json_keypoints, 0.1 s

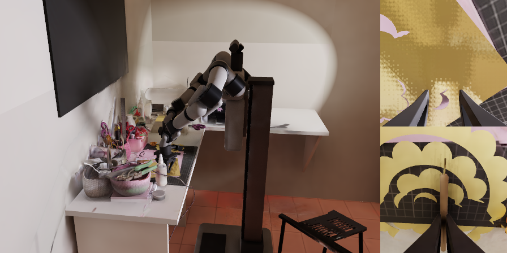R 365 -83 19, -1 0 -100, 100 6 -1, 5. L 305 255 21, 0 1 -100, -86 50 0, 34. Camera -46 1790 821, 14 -93 -34, -99 -15 0
{"right": {"points": [365.7, -83.1, 139.2, 352.2, -83.9, 19.3, 377.5, -82.4, 19.1]}, "left": {"points": [304.2, 254.1, 140.7, 281.4, 268.4, 20.7, 327.7, 241.5, 20.7]}}

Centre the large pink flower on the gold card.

{"right": {"points": [365.7, -83.0, 139.2, 354.8, -83.7, 19.3, 374.8, -82.5, 19.1]}, "left": {"points": [303.7, 252.3, 140.0, 280.1, 265.8, 20.0, 326.7, 238.7, 19.9]}}
